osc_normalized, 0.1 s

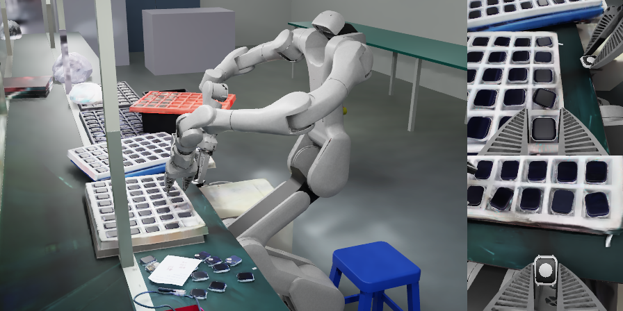R 421 -184 60, 25 14 -96, 11 -99 -12, 35. L 542 -39 96, 0 -58 -81, -100 1 -1, 49. Camera 950 1690 861, -32 -88 -34, -94 34 0

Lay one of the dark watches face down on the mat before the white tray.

[-0.009, -0.010, -0.058, -0.011, 0.005, 0.002, 0.49, 0.000, 0.000, 0.000, 0.000, 0.000, 0.000, 0.17]
